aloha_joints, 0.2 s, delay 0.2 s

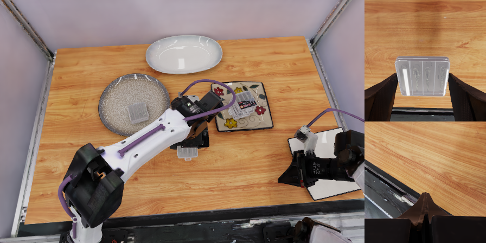R joints -21 72 39 -57 -41 -31, 171 -271 77, 23 60 -76, 24 -79 -56, 0. L joints -47 117 96 -61 -12 -48, 282 18 81, 23 3 -97, 5 -100 -2, 65. Camera 50 43 795, 40 -1 -91, -2 -100 0
[-0.817, 2.038, 1.679, -1.068, -0.202, -0.840, 0.75, -0.371, 1.254, 0.680, -0.998, -0.716, -0.544, 0.00]

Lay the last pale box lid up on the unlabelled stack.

[-0.645, 1.981, 1.701, -1.099, -0.175, -0.719, 0.59, -0.371, 1.254, 0.680, -0.998, -0.716, -0.544, 0.00]
